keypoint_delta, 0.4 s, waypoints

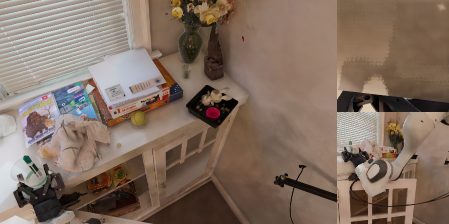R -452 691 298, -36 -59 72, -91 7 -40, 78. Camera 1153, 1 78 62, 100 -1 0

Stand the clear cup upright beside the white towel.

R500500500509499503493500496
